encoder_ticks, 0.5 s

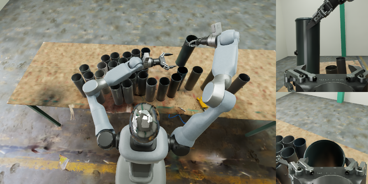R joints -80 -71 22 57 133 -32 -58, 660 -314 535, 67 40 -62, 50 -87 -1, 87. L joints 142 65 -125 -80 -87 8 24, 580 -220 434, 21 -98 -5, -97 -20 -13, 103. Camera -198 14 1224, 53 3 -85, 4 -100 -1
1134,1245,2296,2696,3565,1689,1386,87,3666,2783,627,1143,1061,2144,2325,103

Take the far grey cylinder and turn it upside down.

1227,1227,2255,2807,3583,1717,1400,46,3668,2810,629,1180,1064,2136,2343,103
